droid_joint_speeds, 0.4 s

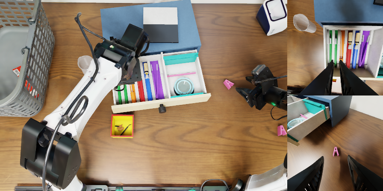R joints -31 103 52 -19 -53 -64, 363 -306 80, 58 57 -58, 71 -71 1, 53. L joints -26 104 89 -63 -8 -34, 357 102 159, 25 4 -97, 15 -99 0, 15. Camera 33 39 898, 33 0 -94, 0 -100 0

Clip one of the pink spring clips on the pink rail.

[0.00, 0.01, 0.01, 0.00, -0.01, 0.00, 0.46, 0.00, 0.00, 0.00, 0.00, 0.00, 0.00, 0.85]
